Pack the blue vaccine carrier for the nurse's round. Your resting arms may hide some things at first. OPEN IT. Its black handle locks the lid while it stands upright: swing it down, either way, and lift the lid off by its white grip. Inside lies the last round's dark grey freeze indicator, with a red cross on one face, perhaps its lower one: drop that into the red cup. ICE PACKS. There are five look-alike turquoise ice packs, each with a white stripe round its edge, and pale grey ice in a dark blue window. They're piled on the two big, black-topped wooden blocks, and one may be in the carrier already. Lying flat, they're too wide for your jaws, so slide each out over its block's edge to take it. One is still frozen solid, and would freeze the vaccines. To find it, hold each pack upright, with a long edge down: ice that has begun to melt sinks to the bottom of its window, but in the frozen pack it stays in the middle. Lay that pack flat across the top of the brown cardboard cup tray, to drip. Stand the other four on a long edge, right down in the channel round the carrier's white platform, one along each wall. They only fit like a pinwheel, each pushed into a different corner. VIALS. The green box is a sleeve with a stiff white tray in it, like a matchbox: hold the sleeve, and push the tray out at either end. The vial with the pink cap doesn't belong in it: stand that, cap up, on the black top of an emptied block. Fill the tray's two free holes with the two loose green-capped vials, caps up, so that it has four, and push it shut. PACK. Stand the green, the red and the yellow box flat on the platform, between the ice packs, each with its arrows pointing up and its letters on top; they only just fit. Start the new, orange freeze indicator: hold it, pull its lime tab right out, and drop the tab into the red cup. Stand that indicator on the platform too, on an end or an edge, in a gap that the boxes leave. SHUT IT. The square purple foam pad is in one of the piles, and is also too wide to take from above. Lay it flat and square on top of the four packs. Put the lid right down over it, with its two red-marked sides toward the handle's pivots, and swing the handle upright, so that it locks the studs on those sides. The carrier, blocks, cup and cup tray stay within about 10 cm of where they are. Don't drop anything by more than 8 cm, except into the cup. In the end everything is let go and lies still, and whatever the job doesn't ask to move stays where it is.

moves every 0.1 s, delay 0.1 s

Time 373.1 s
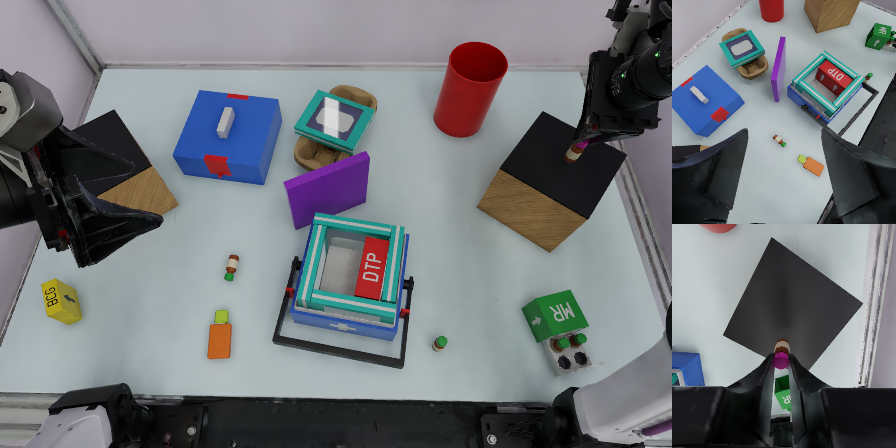C563 R589624346506589546599500488015 L449596306577538552556500417076

hold
R500504503502500501490
R500508506504500502490
R501514506503500502490
R501521503502500503490
R501519500
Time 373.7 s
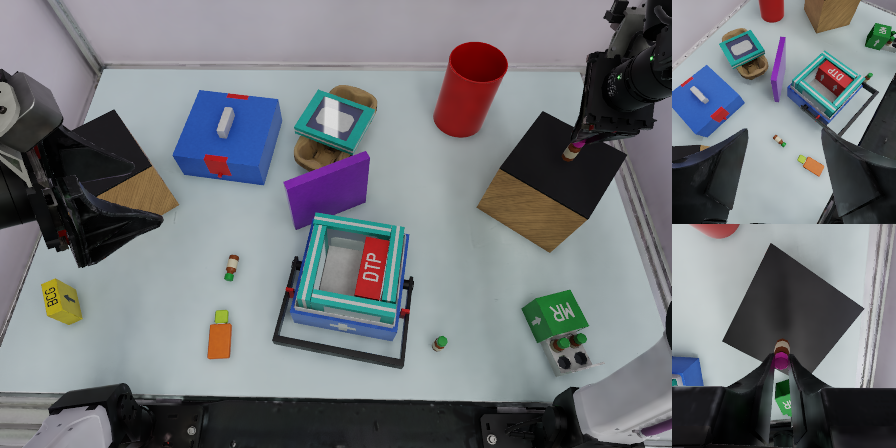C563 R590627347506588547599500487015 L449596306577538552556500417076

R500516499501500502490
R499511497501499502490
R499508496500499502490
R500507495
R499504495
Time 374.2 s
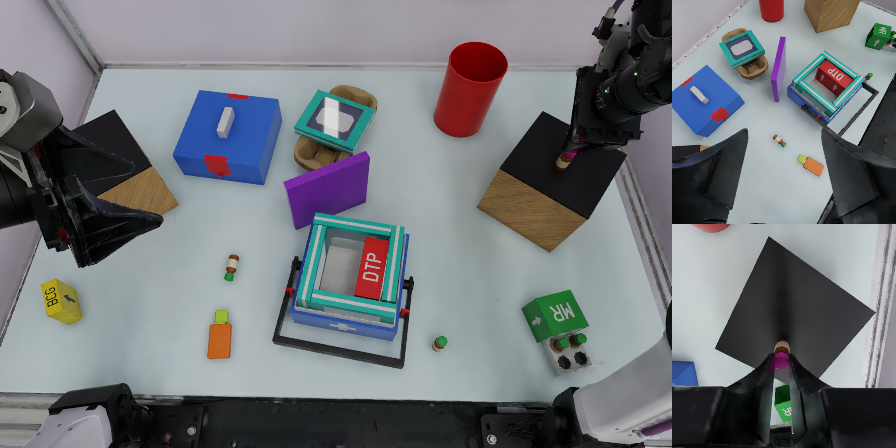C563 R590632347506589546599500487015 L449596306577538552556500417076

R499503495
R499503495
R499503495
R499503495
R499501496
R499500497
R499500497
